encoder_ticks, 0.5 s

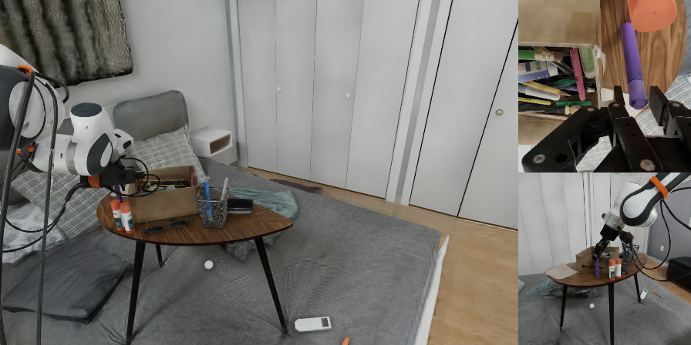R joints -11 9 42 -127 4 161 -15, 564 339 113, 37 34 -86, -66 75 1, 31. Camera -67 -478 567, 83 39 -41, 42 -91 -2
1919,2148,2524,601,2097,3885,1881,31

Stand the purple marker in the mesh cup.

1918,2140,2526,597,2101,3884,1876,30
